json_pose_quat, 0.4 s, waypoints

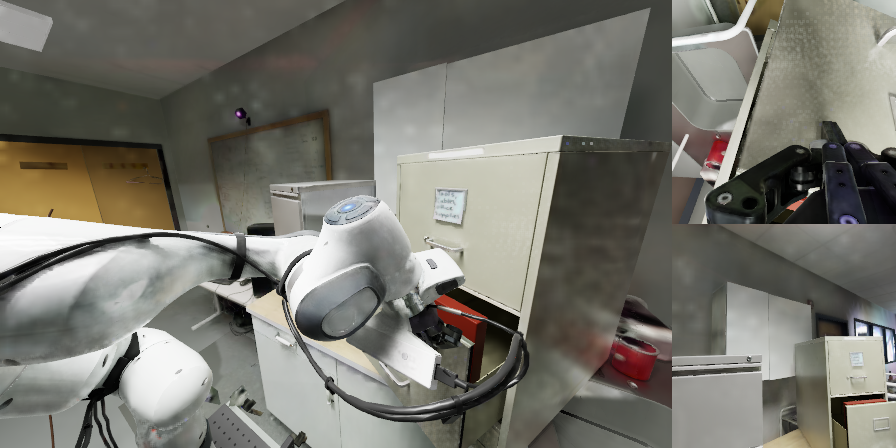R 301 -451 399, 49 -23 -84, 24 96 -13, 0. Camera -89 -497 730, 81 54 -23, 54 -84 -5
{"arm": {"position": [0.301, -0.451, 0.399], "rotation": [0.267, 0.100, 0.954, -0.094], "gripper": 0.000}}

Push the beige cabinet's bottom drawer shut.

{"arm": {"position": [0.364, -0.494, 0.402], "rotation": [0.312, 0.156, 0.931, -0.107]}}
